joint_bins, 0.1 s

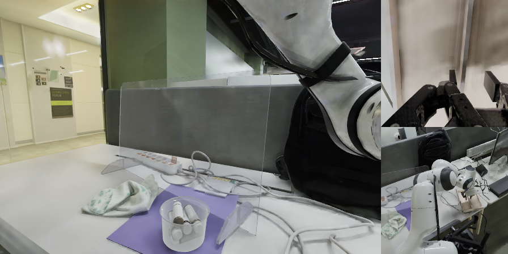R joints -30 52 -29 -97 32 141 -54, 355 -570 42, -5 -6 -100, 36 93 -8, 42. Camera 83 -337 327, 88 45 -14, 46 -89 1

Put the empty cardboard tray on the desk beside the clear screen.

128 128 128 129 127 127 128 122
